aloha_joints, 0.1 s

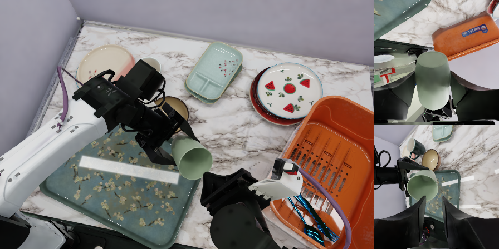R joints 60 67 68 -40 35 69, 222 -49 267, 80 27 -53, -12 -80 -59, 33. L joints -26 101 90 -62 37 -85, 286 32 199, -5 -62 -78, 82 -47 33, 66. Camera 141 -10 751, 35 8 -93, 21 -98 -1
[-0.449, 1.768, 1.566, -1.078, 0.641, -1.482, 0.76, 1.046, 1.167, 1.185, -0.704, 0.610, 1.205, 0.37]

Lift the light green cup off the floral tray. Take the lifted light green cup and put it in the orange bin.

[-0.449, 1.764, 1.566, -1.078, 0.637, -1.477, 0.29, 0.989, 1.191, 1.119, -0.590, 0.535, 1.159, 0.38]
